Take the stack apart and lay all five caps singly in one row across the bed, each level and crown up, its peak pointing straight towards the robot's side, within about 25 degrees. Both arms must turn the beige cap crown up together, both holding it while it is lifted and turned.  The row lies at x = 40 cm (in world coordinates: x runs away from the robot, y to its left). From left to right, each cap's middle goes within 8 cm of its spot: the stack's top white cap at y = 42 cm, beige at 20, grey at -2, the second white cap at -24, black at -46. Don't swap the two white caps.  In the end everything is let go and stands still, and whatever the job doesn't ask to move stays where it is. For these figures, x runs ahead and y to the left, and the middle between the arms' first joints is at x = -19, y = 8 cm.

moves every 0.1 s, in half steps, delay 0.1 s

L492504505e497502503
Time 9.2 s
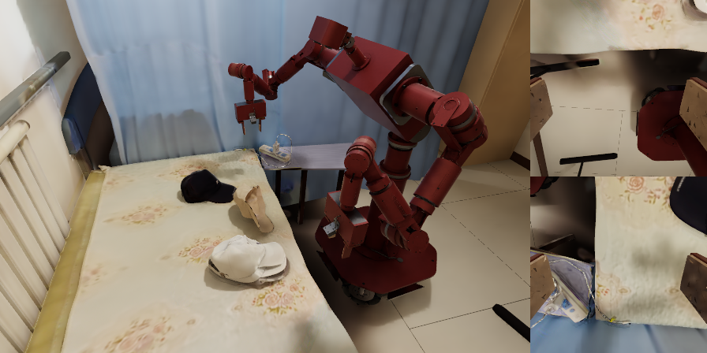C534 R484676605505600498405504470074e507645657 L553674414498600501468499595074e599656405

R495498507 L467516520501498503500e491504514
R497498508 L434530540503496510500e483508528
R498500506 L409540556503496514500e477510540
R498500506 L389548566500498517500e471510551
R499500504 L376554572497500520500e468510559
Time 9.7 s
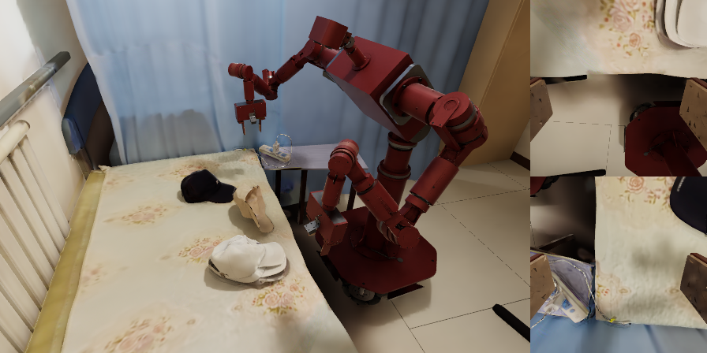C534 R484676605505600498405504470074e507645657 L536680423489599502465494594074e595657411

L371554579494502523500e468508565
L374546582490506526500e470506566
L385538577487510525500e472504564
L399528574487512525500e476502561
L418520568488512521500e483500551
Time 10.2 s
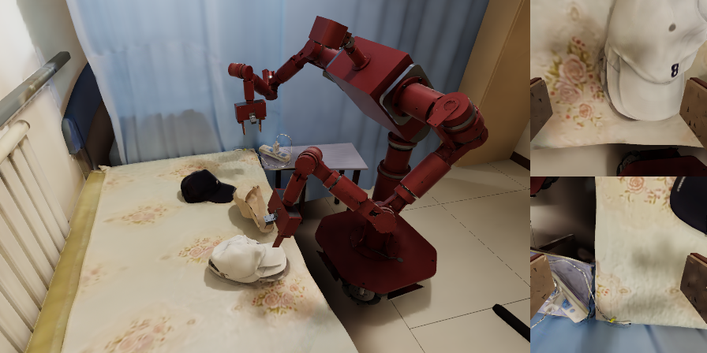C534 R484676605505600498405504470074e507645657 L502692443466594495472495596074e587659427

L440512555489510517500e487500540
L468506531494506511500e494500523
L491502512e497500509
hold
hold
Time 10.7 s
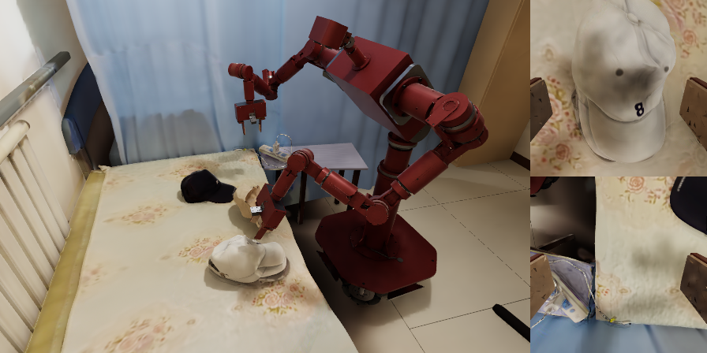C534 R484676605505600498405504470074e507645657 L491694452455589492478498598074e585659435

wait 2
R496500499500502500500e500500500
R490504492499510502500e499502496
R481510482496520505500e500504494
R472514473494528506500e500506489
R463516467494536506500e499506485
R456520463493544508500e499506480
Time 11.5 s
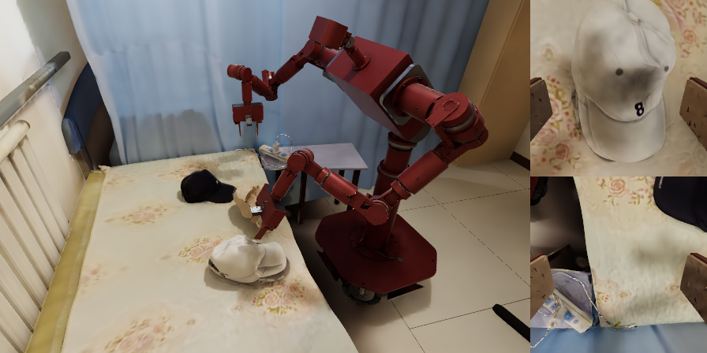C534 R479678601500600495401500488074e507646655 L491694452455589492478498598074e585659435

R450522461492548510500e499508478
R445524459491550512500e500508477
R441524457490554511500e499508474
R440524459490554511500e499508474
R439524458489554513500e499508474
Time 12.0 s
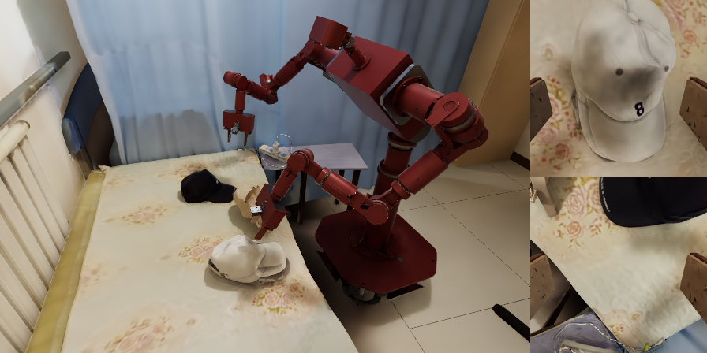C534 R464685590487599490408492537074e507648650 L491694452455589492478498598074e585659435

R438524460487554512500e501510475
R440522465487550512500e501508475
R444520467486548514500e503508475
R446518467486544514500e502508477
R453516472487538512500e502506477
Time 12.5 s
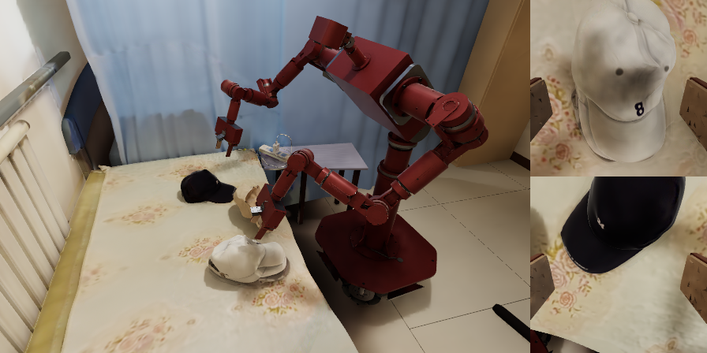C534 R447691580470595489439490578074e507650643 L491694452455589492478498598074e585659435

R458512476488534510500e501504481
R465510479488528509500e500504483
R472506483491522507500e501504485
R481504489494516506500e502502490
R488502491496508505500e501502496
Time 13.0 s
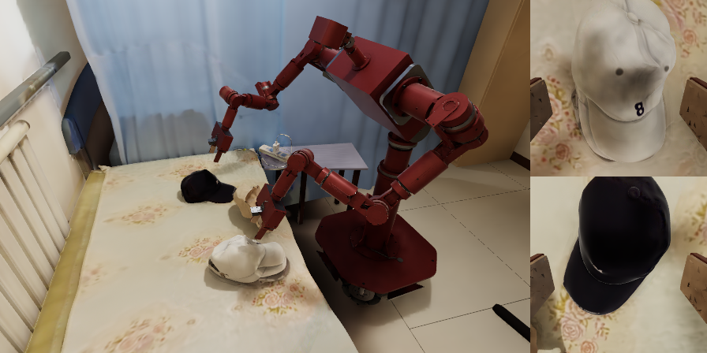C534 R438694575459590489464494593074e508651638 L491694452455589492478498598074e585659435

R495500496e501500498
hold
hold
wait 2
R494510500498502499480 L494508500499500502480
R485520501498506499480 L488516498498502506480
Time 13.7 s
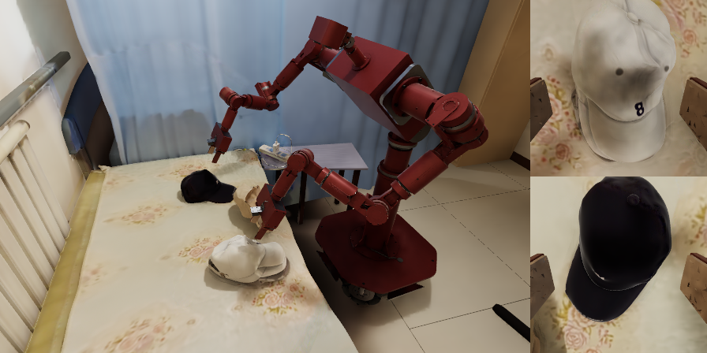C534 R436694574457590489466495594068e508651637 L491695452455589492478498598067e585659435

R483520500499506502494 L486518497497502508494
R487516500499504502500 L491514501
R489518500497504501500 L492514499499502504500
R487522500497506501500 L488514498498502506500e504500482
R485522499499506502500 L486516497498502506500e504500482
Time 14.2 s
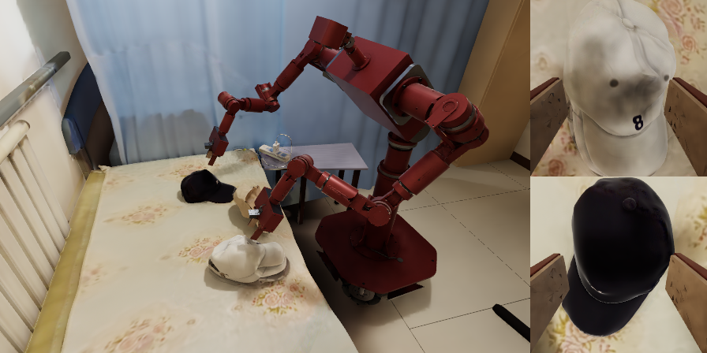C534 R432699574455589490471496596056e509653635 L488699453450586492480498598055e587660435

R487516500500504500500 L490512498498502506500
R487518500498506499500 L490512498500502506500
R485520499497506501500 L488516498500502506500
R485522499497506501500 L486518497498502506500
R489518500 L490514498
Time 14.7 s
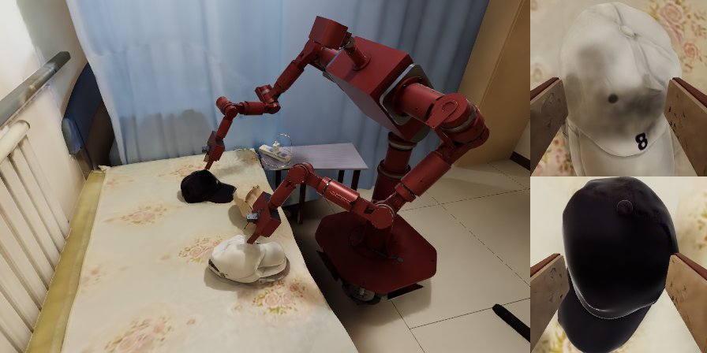C534 R428705574454588491476498597056e509653633 L484702452445583492482498598055e589661432

R490518498499504502500 L490512498498500506500
R487520500499506502500 L485514499497502508500
R487524500497506501500 L486516497498502506500
R490518498 L490512498500502506500
R490518498500504500500 L490512498500502506500
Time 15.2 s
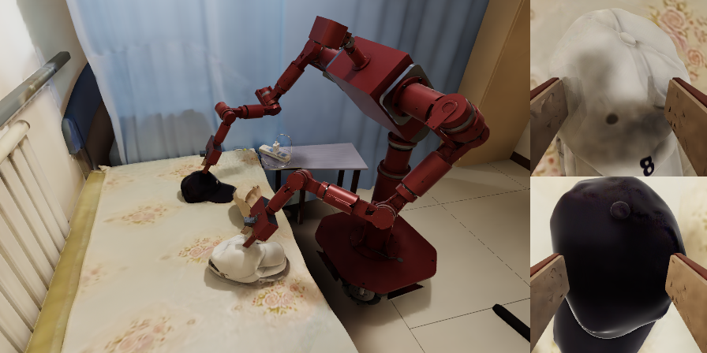C534 R425710574453588492481499598056e510654630 L481706452441580491484499599055e590661433

R485522499499508502500 L486516497498500506500
R486524497497508501500 L484516496498502506500
R490518498 L490510498e501498492
R490516498497504501500 L490512498498502506500
R487520500497506501500 L486514497497502508500
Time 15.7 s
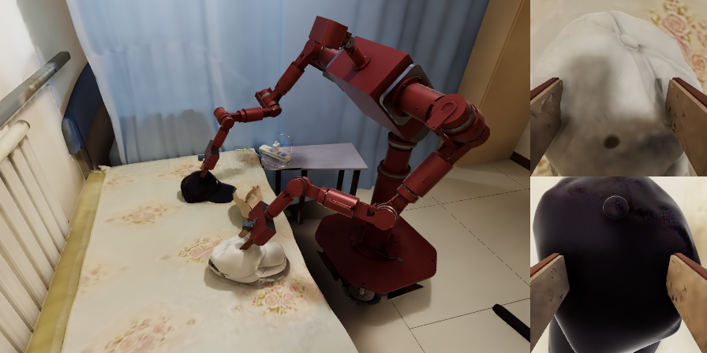C534 R422716574452587493486500599056e511655627 L478710452437577491485500599055e591662432

R485524499499506502500 L484514498497502508500
R490518498 L488512498
R496506499500502500460 L496504501499500502460
R498500499500502500460 L500500500502500501460
R500500500500500500470 L500500500502500501471
